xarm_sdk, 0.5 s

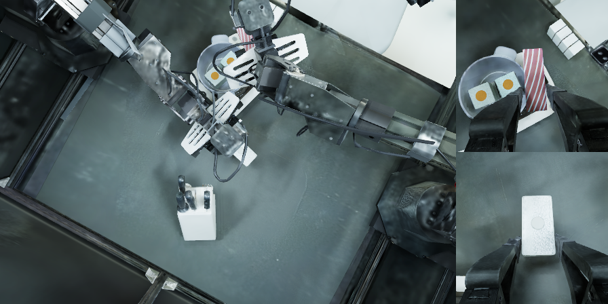R 74 -1 63, 8 63 -77, 96 -25 -11, 36. L -103 -52 164, -46 -46 -76, -77 63 9, 23. Camera 152 27 778, -8 -4 -100, -47 88 0
right.set_servo_cartesian([74.1, -0.8, 62.6, -171.7, -38.6, 70.0])
right.set_gripper_position(489)
left.set_servo_cartesian([-102.5, -52.2, 164.5, 173.3, -40.0, -125.0])
left.set_gripper_position(315)

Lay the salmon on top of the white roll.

right.set_servo_cartesian([63.2, 74.8, 75.1, -170.2, -41.2, 68.2])
right.set_gripper_position(0)
left.set_servo_cartesian([-160.3, -92.7, 158.7, 175.8, -39.4, -138.0])
left.set_gripper_position(0)
